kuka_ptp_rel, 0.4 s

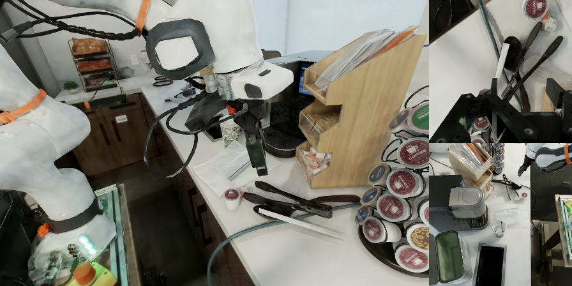R joints -41 -16 11 -142 8 139 -2, 435 -242 487, 20 -8 -98, 55 83 5, 66. Camera 199 -551 762, 34 80 -49, 90 -43 -10

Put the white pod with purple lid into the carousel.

PTP_REL {A1 0.51, A2 -1.62, A3 2.87, A4 -5.38, A5 0.13, A6 1.99, A7 7.11}
GRIP(66.3)
